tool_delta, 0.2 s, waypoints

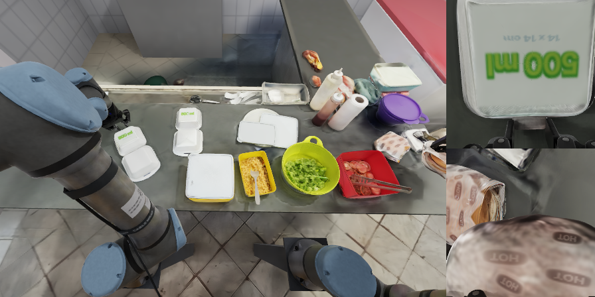R 814 622 266, 0 100 0, 68 0 -73, 73. L -495 730 493, 0 100 0, -83 0 -55, 35. Camera 762, 0 89 46, 100 0 0

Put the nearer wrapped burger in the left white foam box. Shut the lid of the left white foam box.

R500500415500500499501 L498499496500499499499
